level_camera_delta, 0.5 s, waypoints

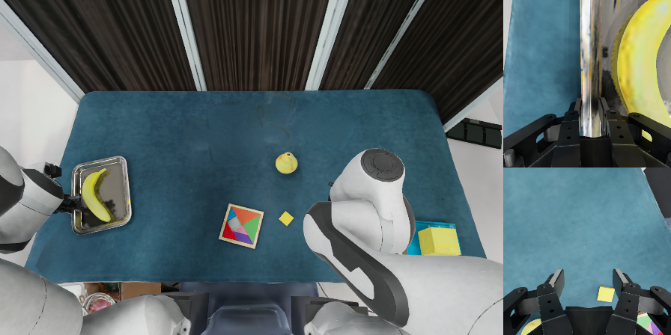R 219 736 183, 1 100 -1, -52 0 -85, 57. L -583 854 230, 0 100 1, 96 0 27, 19. Camera 877, 0 92 40, 100 0 0

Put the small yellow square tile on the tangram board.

R417549513501516501494 L500500500500500500481
